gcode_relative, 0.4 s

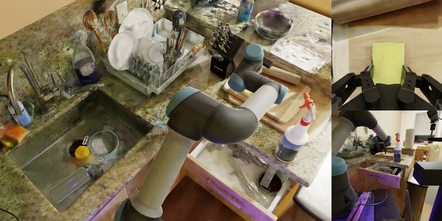R 786 -333 212, 25 -22 -94, -65 -76 0, 56. Camera -217 -4 1247, 62 6 -78, 10 -100 0

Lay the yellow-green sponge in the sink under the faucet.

G91 G1 X-4.0 Y3.1 Z15.7 A0.0 B0.0 C0.0 S15.8
